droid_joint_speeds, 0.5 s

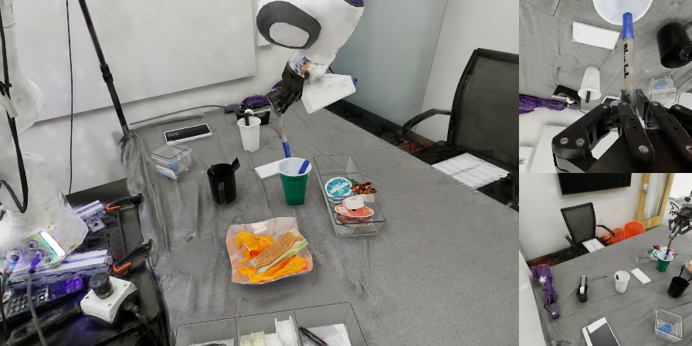R joints -31 25 14 -94 28 101 -130, 609 -66 287, -6 59 -80, -98 -17 -5, 13. Camera 242 -737 606, 33 76 -56, 90 -44 -6

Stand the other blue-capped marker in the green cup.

[0.04, -0.17, 0.01, -0.36, 0.25, 0.56, 0.23, 1.00]
